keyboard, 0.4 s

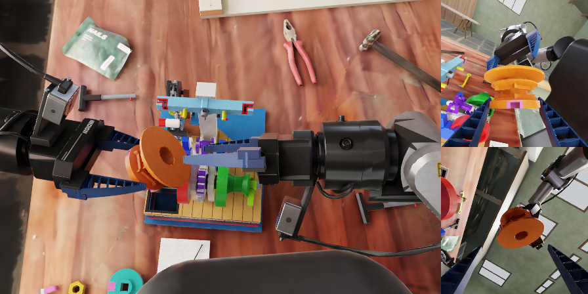R -23 456 172, -98 18 6, -19 -86 -47, 100. L -108 478 158, 99 6 -15, -10 -49 -87, 70. Camera 775, 0 93 37, 100 0 0

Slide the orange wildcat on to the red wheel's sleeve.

R> d33 f66 s26 k33 e8 j4 L> x15
